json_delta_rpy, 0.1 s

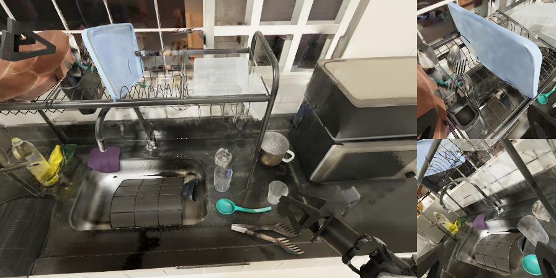R 385 -149 309, 77 64 -6, 46 -61 -64, 89. L 588 404 599, 63 -52 -57, -62 -79 3, 88. Base. Head 0 49. Camera 158 59 786, 66 -1 -75, -1 -100 0

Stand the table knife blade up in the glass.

{"right": {"grip": 1.00}, "left": {"position": {"x": 11.3, "y": 5.6, "z": 5.1}, "rotation": {"roll": 0.8, "pitch": 0.1, "yaw": 0.2}, "grip": 1.00}}
